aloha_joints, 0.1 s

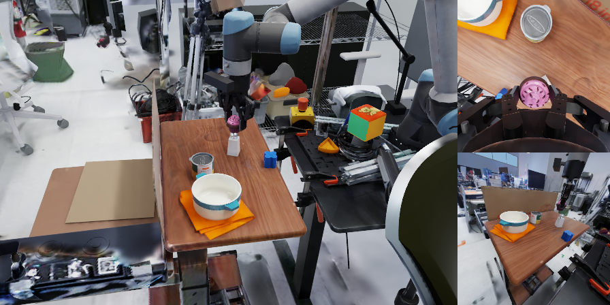R joints -192 -67 99 -122 -90 -48, 614 8 137, 0 0 -100, 59 -81 0, 48. Camera 758 949 675, -11 -82 -56, -99 12 2
[-3.349, -1.166, 1.722, -2.123, -1.574, -0.837, 0.56]

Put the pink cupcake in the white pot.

[-3.231, -1.109, 1.650, -2.111, -1.573, -0.519, 0.09]
